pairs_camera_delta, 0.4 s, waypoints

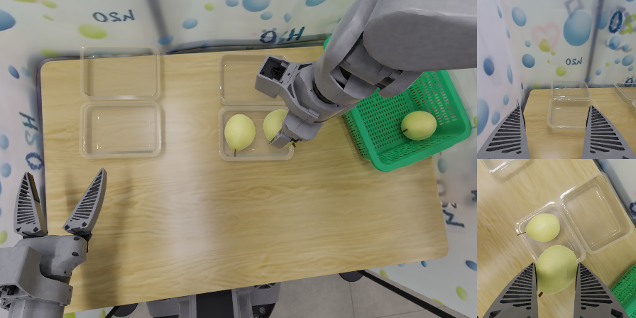R 96 -68 608, -10 13 99, 48 -86 16, 76. L -319 33 526, -10 -87 49, 99 -6 10, 119. Base. Camera 712, 10 -12 -99

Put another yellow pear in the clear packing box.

R: position x=-5 y=+1 z=-1 rotation rx=+0.0 ry=-0.2 rz=-0.2 grip=-5 | L: position x=+0 y=+0 z=+0 grip=-1 | base forward=+0 left=+0 turn_left=+0.0
